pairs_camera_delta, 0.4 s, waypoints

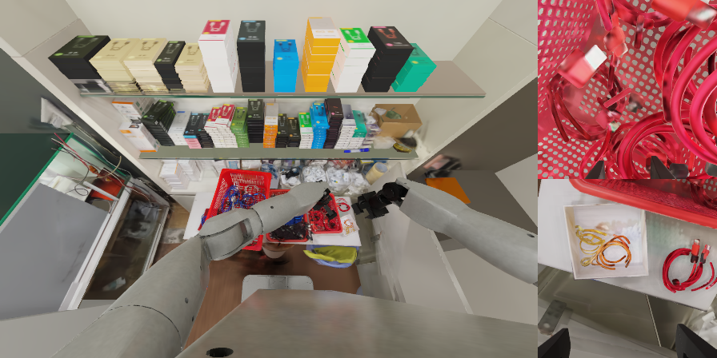R 431 145 780, -10 51 85, -29 -83 47, 59. L 264 135 897, 23 42 88, -85 53 -3, 26. Base. Head 0 60. Camera 934, 0 -51 -86

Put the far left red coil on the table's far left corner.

L: position x=+5 y=+6 z=+12 rotation rx=-0.2 ry=+0.3 rz=+0.5 grip=-26 | base forward=+0 left=+0 turn_left=+0.0 | head pan=+0.0 tilt=+0.1
